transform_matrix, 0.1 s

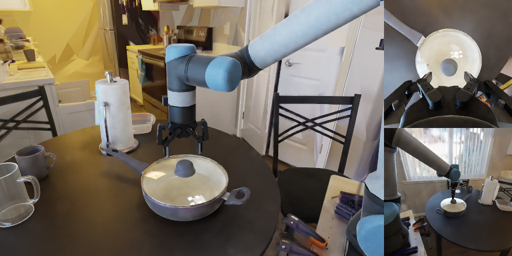R 512 78 163, 0 0 -100, -68 -73 0, 85. Camera 131 583 528, 52 -75 -41, -82 -57 -1
matrix: 0.729 -0.684 -0.003 0.512 -0.684 -0.729 0.004 0.078 -0.004 -0.001 -1.000 0.163; gripper: 0.085

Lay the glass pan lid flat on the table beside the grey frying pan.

matrix: 0.729 -0.684 -0.003 0.511 -0.684 -0.729 0.004 0.075 -0.004 -0.001 -1.000 0.129
